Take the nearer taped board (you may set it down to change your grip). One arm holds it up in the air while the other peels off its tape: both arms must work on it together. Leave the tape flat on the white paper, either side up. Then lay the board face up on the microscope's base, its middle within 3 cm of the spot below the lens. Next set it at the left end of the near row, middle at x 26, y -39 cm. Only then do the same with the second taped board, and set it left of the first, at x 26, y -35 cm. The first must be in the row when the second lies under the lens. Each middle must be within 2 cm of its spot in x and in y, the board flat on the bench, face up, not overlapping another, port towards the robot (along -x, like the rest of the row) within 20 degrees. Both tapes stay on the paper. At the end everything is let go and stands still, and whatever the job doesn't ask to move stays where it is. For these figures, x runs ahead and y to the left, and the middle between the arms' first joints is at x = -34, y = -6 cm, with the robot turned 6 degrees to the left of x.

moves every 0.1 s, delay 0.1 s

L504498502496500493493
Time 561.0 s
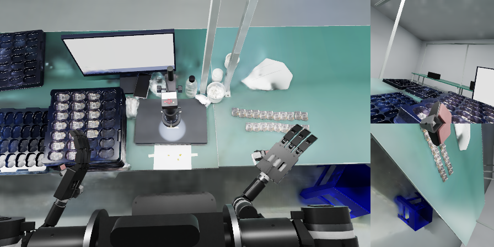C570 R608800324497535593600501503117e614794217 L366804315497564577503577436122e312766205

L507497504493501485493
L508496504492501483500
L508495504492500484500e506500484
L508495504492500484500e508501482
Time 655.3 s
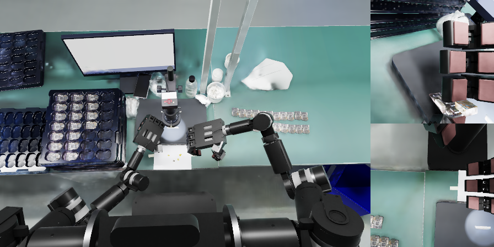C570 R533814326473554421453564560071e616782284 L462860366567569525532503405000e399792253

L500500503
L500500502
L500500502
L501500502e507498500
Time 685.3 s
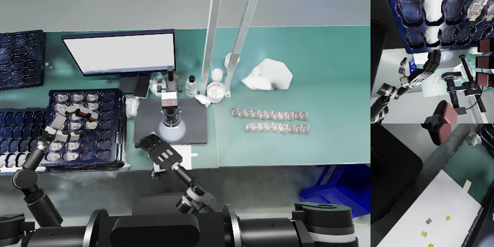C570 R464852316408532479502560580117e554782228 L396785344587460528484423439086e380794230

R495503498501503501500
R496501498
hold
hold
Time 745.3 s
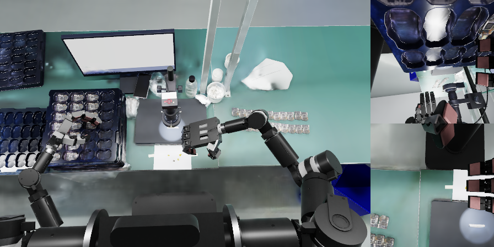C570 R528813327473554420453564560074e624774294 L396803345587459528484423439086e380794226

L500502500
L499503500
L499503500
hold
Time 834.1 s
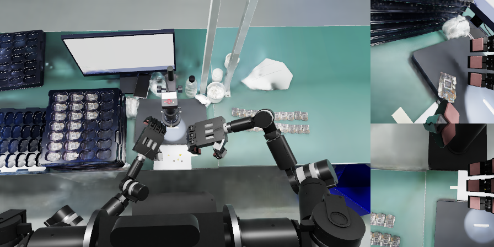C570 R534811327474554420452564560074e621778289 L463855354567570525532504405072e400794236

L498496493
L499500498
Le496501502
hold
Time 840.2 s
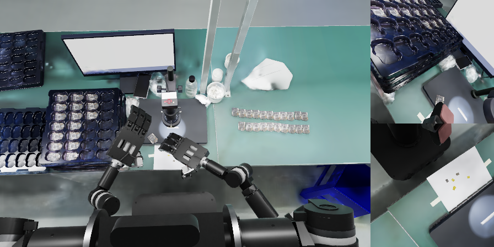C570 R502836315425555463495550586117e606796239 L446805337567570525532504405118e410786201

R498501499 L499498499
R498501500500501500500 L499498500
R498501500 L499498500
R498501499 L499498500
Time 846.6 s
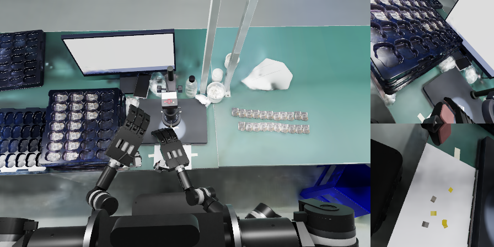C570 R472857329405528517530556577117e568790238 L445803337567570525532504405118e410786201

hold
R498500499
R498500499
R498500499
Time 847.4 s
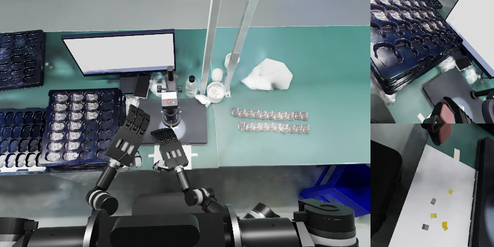C570 R471857329406528518531556577117e566789238 L445803337567570525532504405118e410786201

R498499499
R498500499
hold
hold
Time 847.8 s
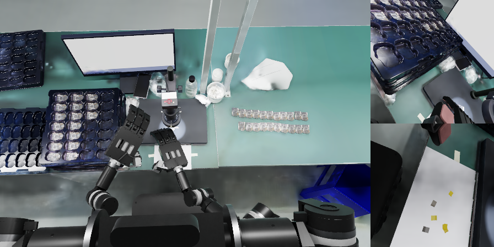C570 R470857328406528518531556577117e566789238 L445803337567570525532504405118e410786201

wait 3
R498500503500499500500
R496501506500498500500
R499502508500497500500
R501503507500496500500
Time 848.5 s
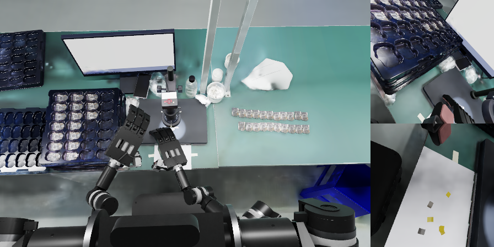C570 R469857330405527516529556577117e566789241 L445803337567570525532504405118e410786201

R502503505
R502502504
R502501503
R504501503
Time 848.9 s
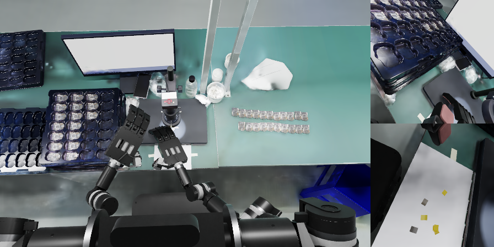C570 R470858332405527513527556578117e567790244 L445803337567570525532504405118e410786201

R504501504
R504500504500501500500
R503500503
R503501502500501500500
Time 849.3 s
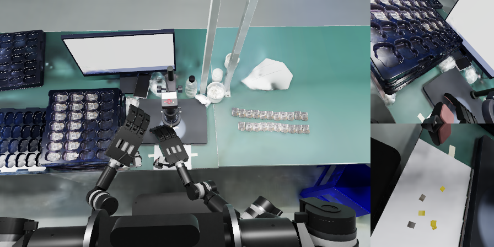C570 R471858334405527514528556578117e568790244 L445803337567570525532504405118e410786201

R504501502
R504500502500501500500
R503500502
R502501501
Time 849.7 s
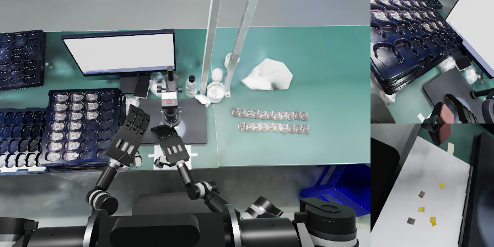C570 R472858335405527515528556578117e568790244 L445803337567570525532504405118e410786201

R503501501499501500500
R503500501
R502500501
R502501501500501500500
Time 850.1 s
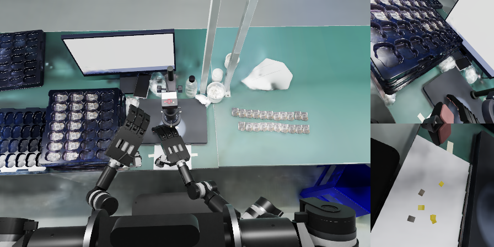C570 R473858335405527516529557577117e568790244 L445803337567570525532504405118e410786201

R502501501
R502500501500501500500
R502500502
R502501502500502500500
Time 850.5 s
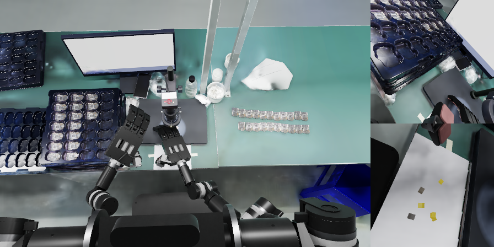C570 R474858336405527517530557577117e568790244 L445803337567570525532504405118e410786201

R502500501
R501500501
R501500501500501500500
hold
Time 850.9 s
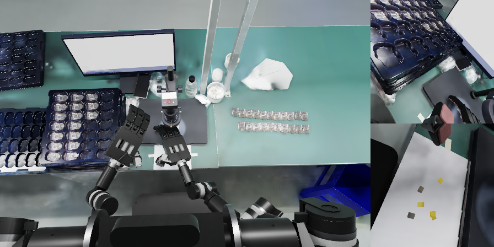C570 R475858336406527519532556576117e567790244 L445803337567570525532504405118e410786201

hold
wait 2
R501500503500503500500
R502499505500506500500
R495498501500506500500
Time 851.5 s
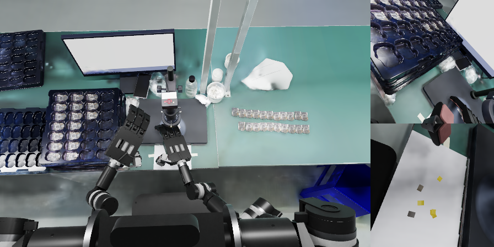C570 R475858337407528522535556575117e566789243 L445803337567570525532504405118e410786201

R490498497500505500500
R493499494500503500500
R497500492500502500500
R503501496499502500500
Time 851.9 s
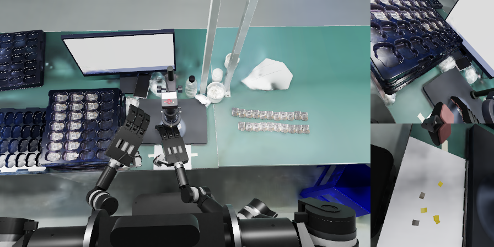C570 R473858336408528529540556573117e560786243 L445803337567570525532504405118e410786201

R508500501499503500500
R511500505500504500500
R510501506500504500500
R509501506500505500500
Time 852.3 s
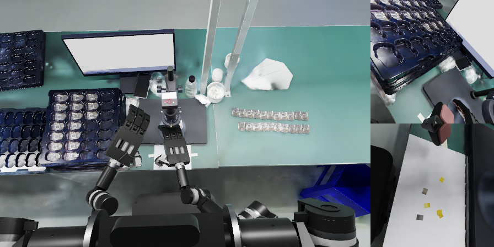C570 R476858337410528533543556571117e560786241 L445803337567570525532504405118e410786201

R506500504500504500500
R505499503500502500500
R507499504500503500500
R507501503500503500500
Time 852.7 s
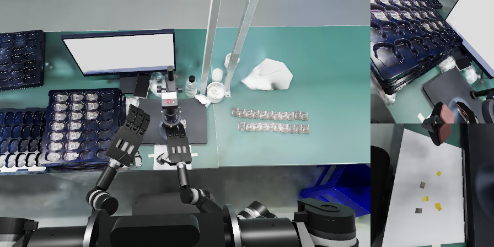C570 R479858339412528538547556568117e559786241 L445803337567570525532504405118e410786201

R506501502500502501500
R506500503500502500500
R505500503500502500500
R504500502500502500500
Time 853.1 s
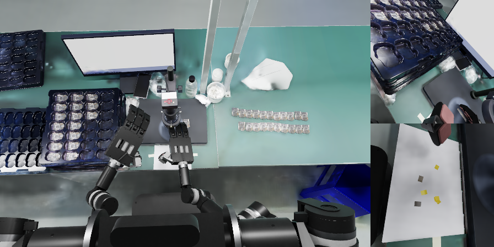C570 R482858340413528541549556567117e559786241 L445803337567570525532504405118e410786201

R504500502
R502500501
R503500501500502500500
R503500501
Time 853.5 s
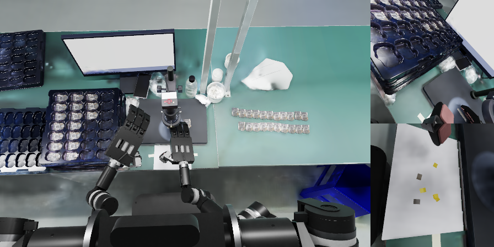C570 R483858341414528542550556566117e559785241 L445803337567570525532504405118e410786201

R502500501
R503500501500501500500
R503500501
R502500501
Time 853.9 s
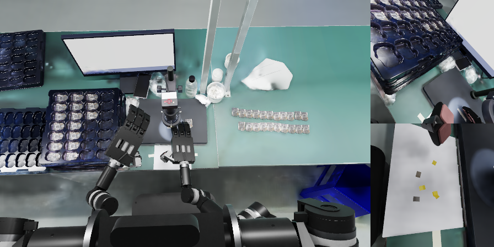C570 R484858341414528544551556565117e559785241 L445803337567570525532504405118e410786201

R502500501500501500500
R503500501
R502500501500501500500
R502501501
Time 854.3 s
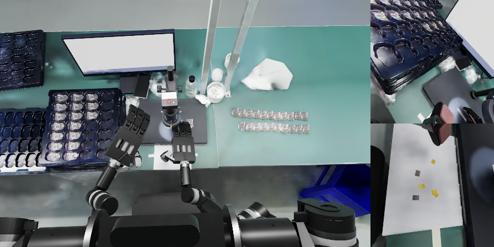C570 R485858342415528545552556564117e559785241 L445803337567570525532504405118e410786201

R502500501500501500500
R503500501
R502500501500501500500
R502500501
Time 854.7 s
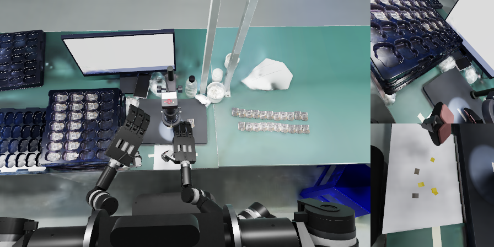C570 R486858342416528546553556563117e559785241 L445803337567570525532504405118e410786201

hold
hold
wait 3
R506500501500502500500
R512500503500503500500
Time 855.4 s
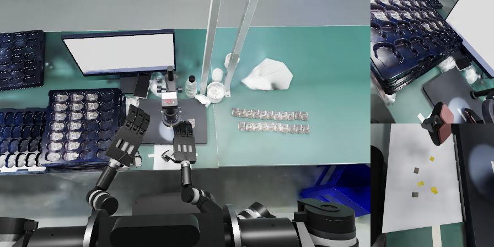C570 R487858343416528547554556563117e559785241 L445803337567570525532504405118e410786201

R514500503500503500500
R514500503500503500500
R508501501
R508501500
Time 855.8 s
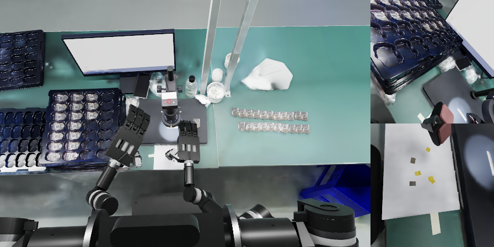C570 R492858344418528550556556561117e561786239 L445803337567570525532504405118e410786201

R512500500
R515500499500501500500
R514500499
R513501499500502500500
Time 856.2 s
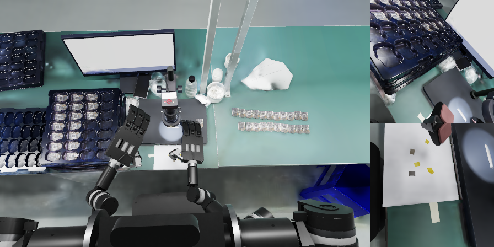C570 R497858344419528551557556560117e564788237 L445803337567570525532504405118e410786201

R514501499
R513500499
R511500499
R510500499e512505497
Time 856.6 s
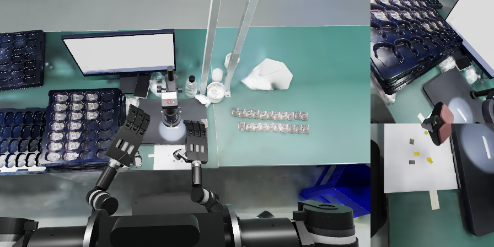C570 R502858344419528552558556559117e567789234 L445803337567570525532504405118e410786201

R510501499e513505497
R509500499
R509500499
R505500499
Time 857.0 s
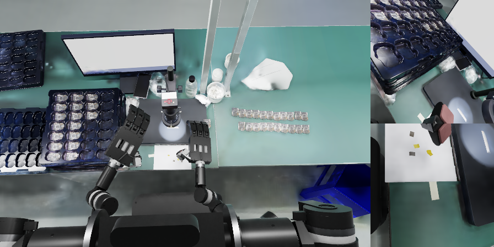C570 R506858344419528552558556559117e571791233 L445803337567570525532504405118e410786201

R505500499
R506500499
R507500499
R506500500
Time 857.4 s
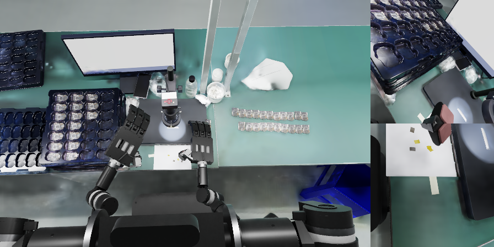C570 R509858343419528552558556559117e573791231 L445803337567570525532504405118e410786201

R505500500
R505500499
R505500499
R503500500
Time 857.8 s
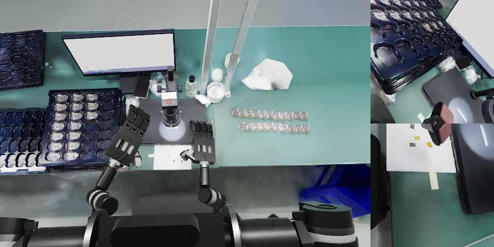C570 R511858343419528552558556559117e575792230 L445803337567570525532504405118e410786201

R502500500
R503499500
R503499499
R503500499
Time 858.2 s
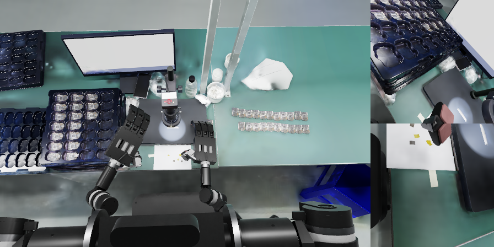C570 R512857343419528552558556559117e576792230 L445803337567570525532504405118e410786201

R502500500
R502499500
hold
R501496500e505502500
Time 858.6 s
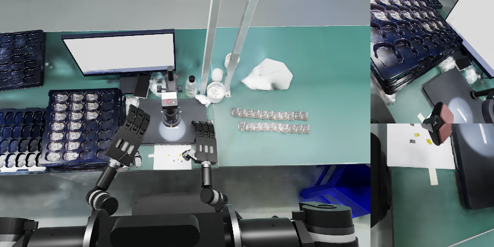C570 R513857343419528552558556559117e576792229 L445803337567570525532504405118e410786201

R500492500e505501498
R499494500
hold
hold
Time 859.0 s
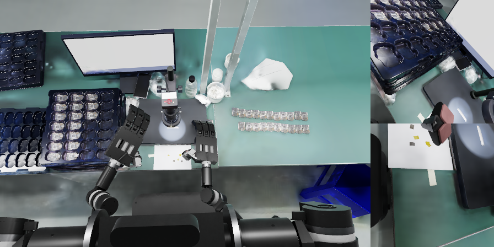C570 R513855343419528552558556559117e577793229 L445803337567570525532504405118e410786201

hold
R495501499500499500500
R491501499500498500500
R492500499
R494503499
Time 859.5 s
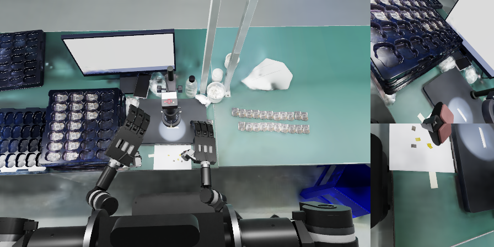C570 R511856342419528551557556560117e577793229 L445803337567570525532504405118e410786201

R495505500
R497503500
R500502500
R501503500
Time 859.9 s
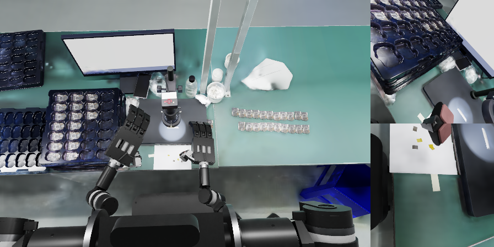C570 R510857342419528551557556560117e576793230 L445803337567570525532504405118e410786201

R504502500
R505501500
R505501500
R505500500
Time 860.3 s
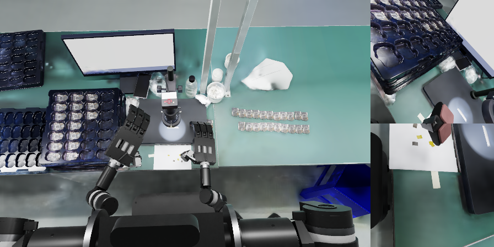C570 R511858342418528551557556560117e577793230 L445803337567570525532504405118e410786201

R504500500
R504500500
R503500500
R503500500
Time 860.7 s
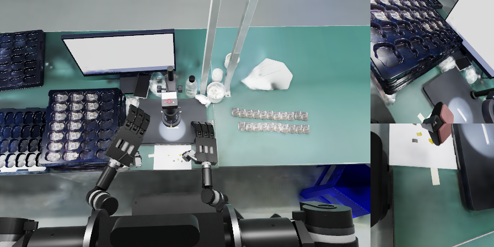C570 R513858342418528551557556560117e579793230 L445803337567570525532504405118e410786201

R503500500
R503501500
R502501500
R502500499
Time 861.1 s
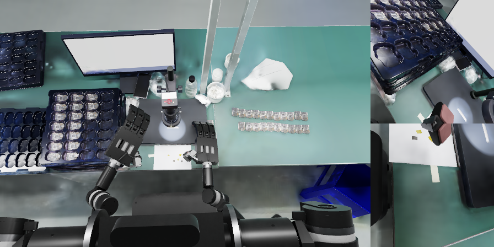C570 R514858342419528551557556560117e580793230 L445803337567570525532504405118e410786201

R502500499e506502501
R503500500e506502502
R502499501
R502500500
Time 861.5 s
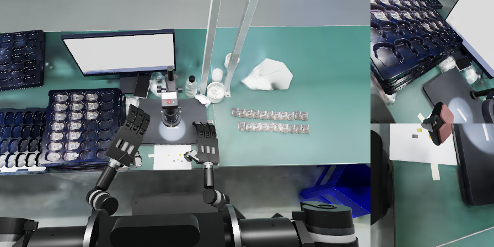C570 R515858342418528551557556560117e581794230 L445803337567570525532504405118e410786201

R501499500
R501497500
R501498500
hold
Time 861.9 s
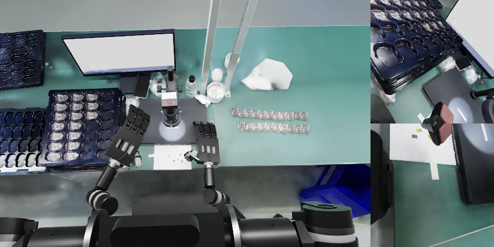C570 R516857342418528551557556560117e582794229 L445803337567570525532504405118e410786201

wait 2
R502494499500499507500
R504489497501499515500
R507490496501499516500
R508490497500499515500
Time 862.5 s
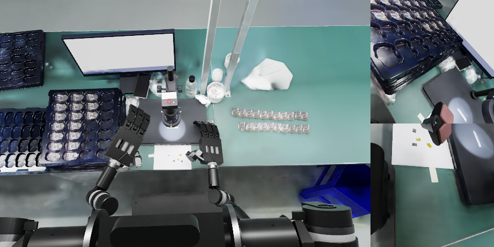C570 R517854341415515550547564561117e588795228 L445803337567570525532504405118e410786201

R509490497501499515500
R509491497501499514500
R509492497501499514500
R510491497501499515500
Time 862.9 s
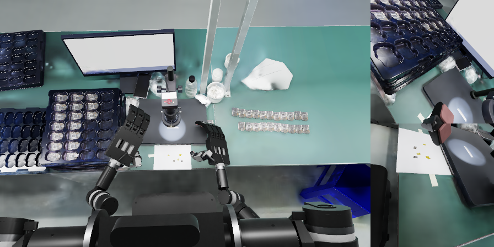C570 R520850340413493549529574561117e600796228 L445803337567570525532504405118e410786201

R511492497501499515500
R511492497501499515500
R512494497500499514500
R512495497500499514500
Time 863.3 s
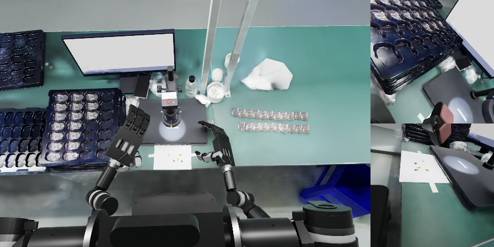C570 R524845339417472548509578561117e610796231 L445803337567570525532504405118e410786201

R507497498501499508500
R502500500
hold
hold
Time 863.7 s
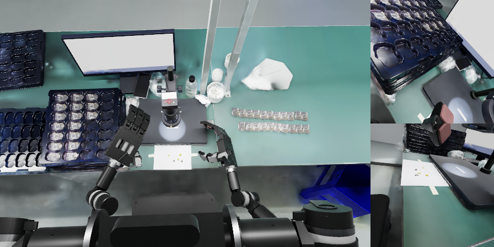C570 R527844338420464547501579562117e614796233 L445803337567570525532504405118e410786201

hold
R499502500
R498505500
R498505500
R499505501
R497506500500500493500
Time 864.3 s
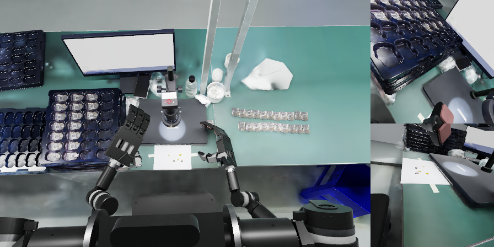C570 R526846339420464547501579562117e613796233 L445803337567570525532504405118e410786201

R495507500500500486500
R497503499499501493500
R497503499499501494500
R497506500500500489500
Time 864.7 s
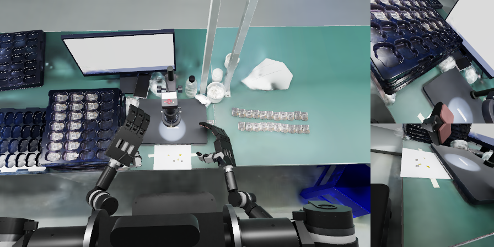C570 R525849338416475548512578562117e610796231 L445803337567570525532504405118e410786201

R497505500500500491500
R500503499500499495500
R503502498500499497500
R505502499500499497500
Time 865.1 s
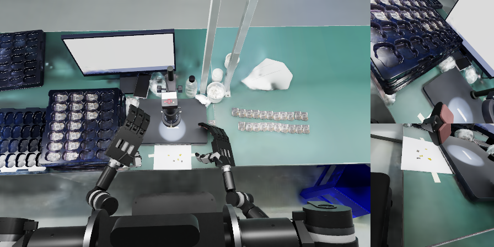C570 R525851338413485547521576562117e608797230 L445803337567570525532504405118e410786201

R504502499500499497500
R503501499
R503500499
R504501499
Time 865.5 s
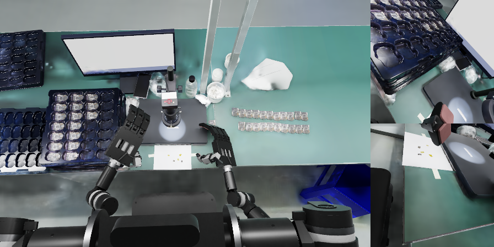C570 R526851338412488546523575563117e609796229 L445803337567570525532504405118e410786201

R503501499500499499500
R503500499
R503500500
R503501500
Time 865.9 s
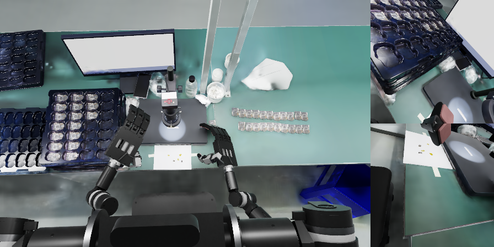C570 R527851337411489545523574563117e611796229 L445803337567570525532504405118e410786201

R503501499500499500500
R502500499
R502500500
R502500500500499499500
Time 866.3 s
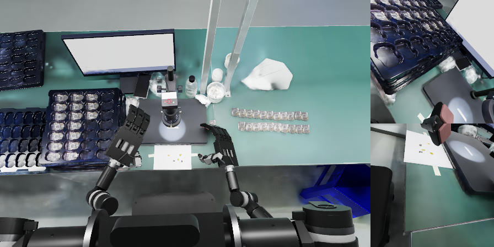C570 R528851337411489544522574563117e612796229 L445803337567570525532504405118e410786201

R503501499
R503500499
R502500500
R502501500
